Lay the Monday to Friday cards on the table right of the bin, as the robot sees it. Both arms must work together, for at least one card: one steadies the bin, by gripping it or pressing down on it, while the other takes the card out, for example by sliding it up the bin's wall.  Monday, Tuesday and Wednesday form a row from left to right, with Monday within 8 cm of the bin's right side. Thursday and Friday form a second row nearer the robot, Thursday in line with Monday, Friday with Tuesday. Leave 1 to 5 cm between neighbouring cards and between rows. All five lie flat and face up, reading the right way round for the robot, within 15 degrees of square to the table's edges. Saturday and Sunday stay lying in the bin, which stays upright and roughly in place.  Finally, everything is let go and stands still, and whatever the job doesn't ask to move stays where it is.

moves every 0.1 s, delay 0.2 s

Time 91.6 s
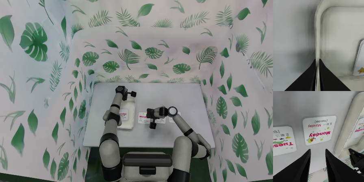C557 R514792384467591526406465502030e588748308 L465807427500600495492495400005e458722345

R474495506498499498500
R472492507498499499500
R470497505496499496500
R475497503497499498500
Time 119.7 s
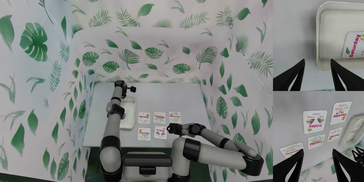C557 R552776349460586531410457502059e607678280 L464791428500600495493495400052e466702347

R501498500
hold
hold
R501501499
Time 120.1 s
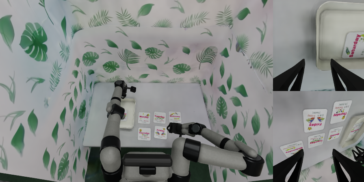C557 R552774350461587531409459502059e607677279 L464791428500600495493495400052e466702347

hold
hold
hold
hold
hold
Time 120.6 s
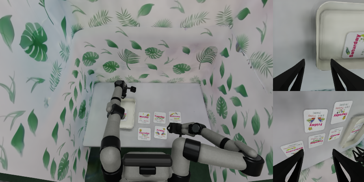C557 R553775350462587531409460502059e607677279 L464791428500600495493495400052e466702347

hold
hold
hold
hold
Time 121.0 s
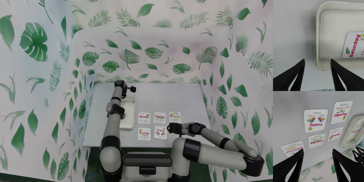C557 R553775350462587531408460502059e607677279 L464791428500600495493495400052e466702347

hold
hold
hold
hold
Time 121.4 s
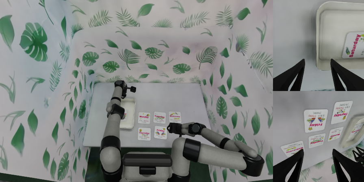C557 R553775350462587531408460502059e607677279 L464791428500600495493495400052e466702347

hold
hold
hold
hold
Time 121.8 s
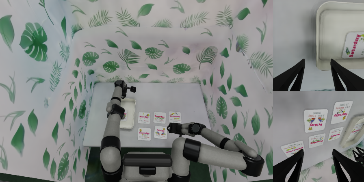C557 R553775350462587531408460502059e607677279 L464791428500600495493495400052e466702347

done
